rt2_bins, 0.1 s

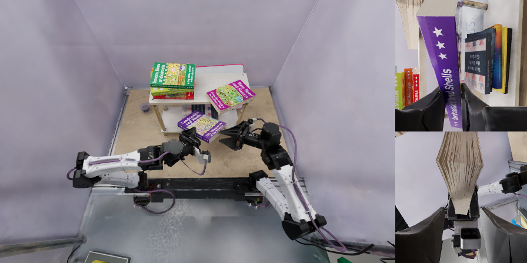R 151 -108 332, 46 87 -19, -34 -3 -94, 45. L 182 13 315, 70 -67 -25, -35 -2 -94, 19. Camera -176 -3 952, 49 1 -87, 0 -100 -1

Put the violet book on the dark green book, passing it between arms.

0 128 128 128 128 128 128 124 128 128 128 128 128 128 255
